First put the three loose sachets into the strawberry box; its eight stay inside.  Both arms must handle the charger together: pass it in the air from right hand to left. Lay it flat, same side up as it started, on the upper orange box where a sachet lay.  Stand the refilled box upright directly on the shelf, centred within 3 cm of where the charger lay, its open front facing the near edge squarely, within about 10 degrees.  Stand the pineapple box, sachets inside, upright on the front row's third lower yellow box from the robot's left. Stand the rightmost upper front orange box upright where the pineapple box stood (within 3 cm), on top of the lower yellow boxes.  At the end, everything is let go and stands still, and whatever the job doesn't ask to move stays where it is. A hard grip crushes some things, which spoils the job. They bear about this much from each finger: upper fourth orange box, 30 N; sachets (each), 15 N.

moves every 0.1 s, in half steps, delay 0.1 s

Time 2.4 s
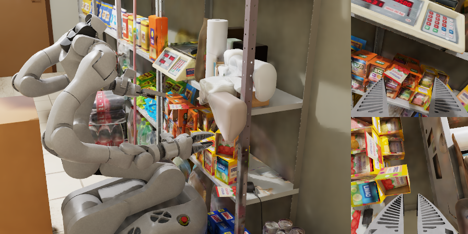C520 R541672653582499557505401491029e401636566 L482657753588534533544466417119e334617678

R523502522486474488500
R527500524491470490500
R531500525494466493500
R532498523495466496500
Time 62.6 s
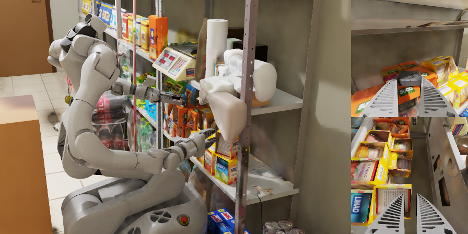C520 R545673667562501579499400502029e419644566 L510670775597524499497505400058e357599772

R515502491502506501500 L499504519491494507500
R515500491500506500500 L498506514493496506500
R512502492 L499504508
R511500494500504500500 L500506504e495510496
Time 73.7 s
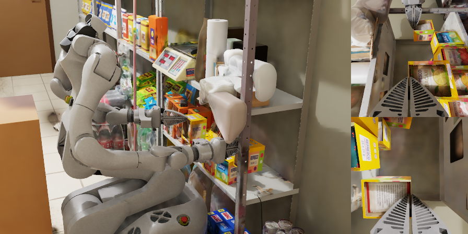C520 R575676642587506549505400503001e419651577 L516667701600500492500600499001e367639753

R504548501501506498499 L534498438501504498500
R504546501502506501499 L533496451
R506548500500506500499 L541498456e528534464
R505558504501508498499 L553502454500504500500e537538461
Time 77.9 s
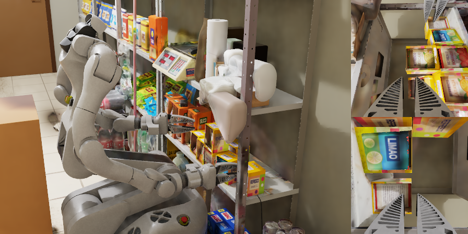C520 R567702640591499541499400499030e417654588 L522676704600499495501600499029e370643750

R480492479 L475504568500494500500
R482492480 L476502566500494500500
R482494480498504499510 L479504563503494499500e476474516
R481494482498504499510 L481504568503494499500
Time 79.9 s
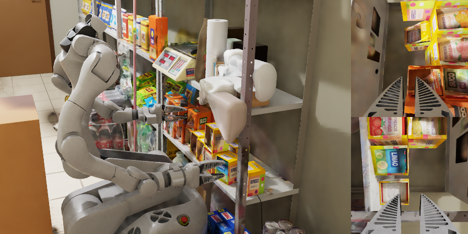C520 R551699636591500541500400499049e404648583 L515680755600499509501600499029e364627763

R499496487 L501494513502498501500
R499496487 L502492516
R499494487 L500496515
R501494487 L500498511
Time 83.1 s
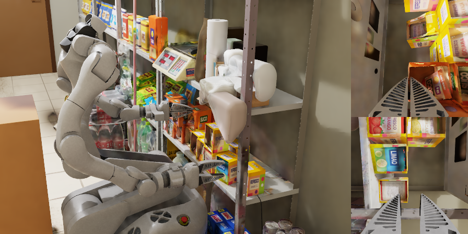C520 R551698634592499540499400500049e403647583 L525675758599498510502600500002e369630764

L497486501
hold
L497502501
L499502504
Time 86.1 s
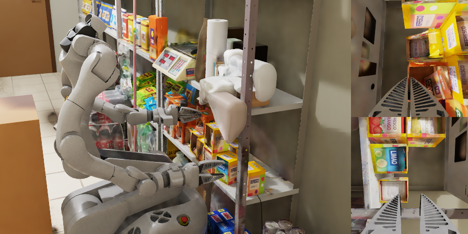C520 R551698634592499540499400500049e403647583 L535676741599500513500600499002e377642755

L501504492
L501504492
L501504492
L501504492
L501504492
L501504492
L499504493
L499504493
L500502494
L500502494
L500502496
L500504496
L500502496
L500502496
L500502496
L500502496
L500502496
L500502496
L500502496
L500502496499500502525
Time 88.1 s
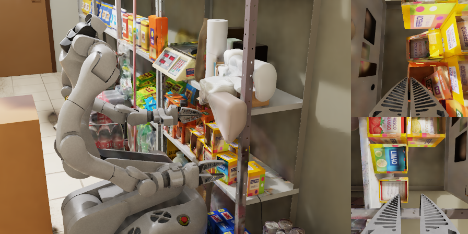C520 R551698634592499540499400500049e403647583 L535676740599500513500600500002e377642755

L500502496499500502525
L475494492500500500512
L457494489
L454496492
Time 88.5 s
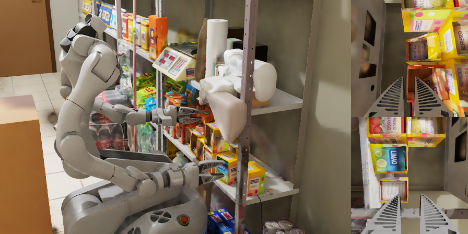C520 R551698634592499540499400500049e403647583 L532677738599501512499600499025e375641755

L470496499
L468474504501498498525
L457448506501498498525
L467466502502500501513
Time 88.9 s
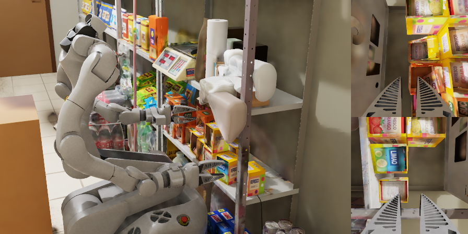C520 R551698634592499540499400500049e403647583 L524671737599500513500600499048e369638756

L487494499
L499498504
L500496506
L500496506
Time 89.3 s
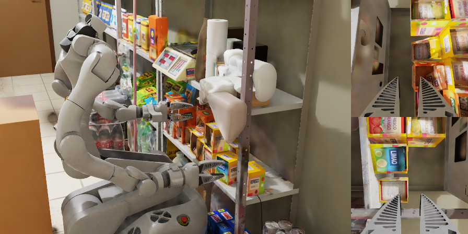C520 R551698634592499540499400500049e403647583 L522671737599501512499600499049e366636757

L500496506
L501496503
hold
hold
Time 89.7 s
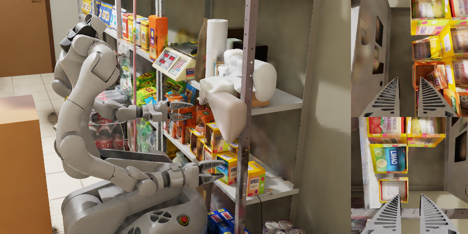C520 R551698634592499540499400500049e403647583 L522671737599501512499600499049e366635757

hold
hold
hold
hold
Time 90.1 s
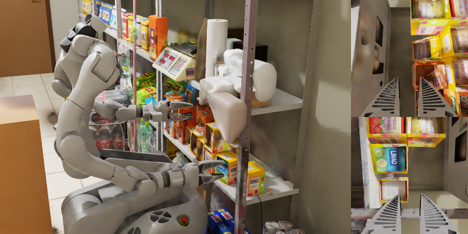C520 R551698634592499540499400500049e403647583 L522671737599501512499600499049e366635757

hold
hold
hold
hold
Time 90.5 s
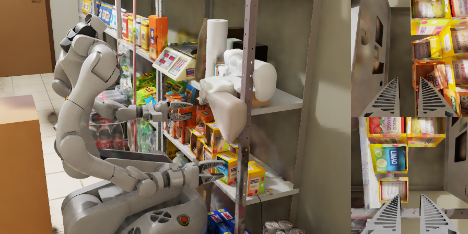C520 R551698634592499540499400500049e403647583 L522671737599501512499600499049e366635757

hold
hold
hold
hold
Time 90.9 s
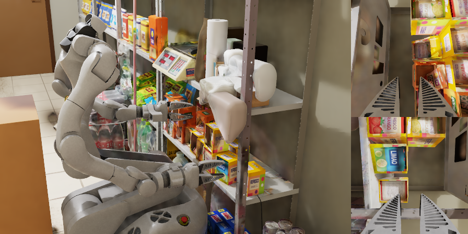C520 R551698634592499540499400500049e403647583 L522671737599501512499600499049e366635757

done
